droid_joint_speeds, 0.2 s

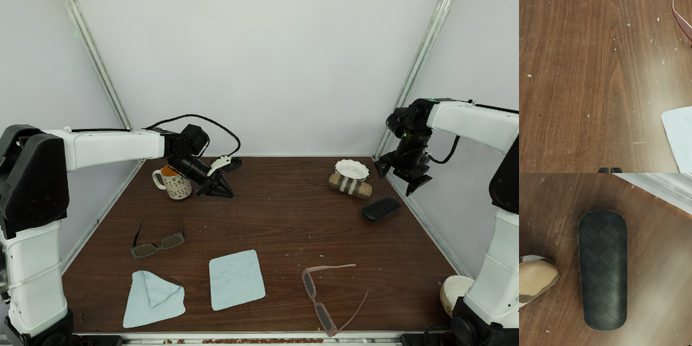R joints 1 112 101 -76 8 63, 384 -420 149, 5 -15 -99, -89 -45 2, 87. L joints -27 116 92 -46 43 51, 351 94 140, -8 -72 -69, -99 -1 13, 0. Camera -87 6 580, 77 0 -63, -1 -100 0

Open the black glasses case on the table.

[0.00, 0.01, 0.01, 0.00, 0.00, 0.00, 0.09, -0.05, 0.35, 0.34, -0.05, 0.26, 0.30, 1.00]
